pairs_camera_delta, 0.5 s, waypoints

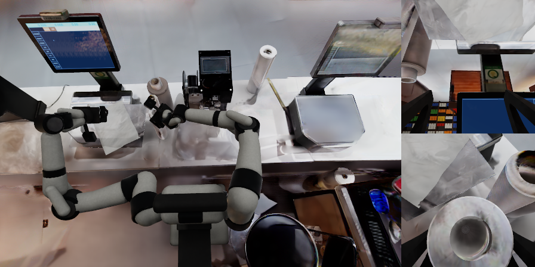R -227 -89 1035, -60 -6 80, 49 -81 31, 63. L -455 -93 895, -1 -25 97, -100 3 0, 81. Camera 1208, -1 -35 -94

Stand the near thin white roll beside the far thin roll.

R: position x=+0 y=-1 z=+0 rotation rx=+0.3 ry=+0.1 rz=-0.1 grip=+23 | L: grip=+1
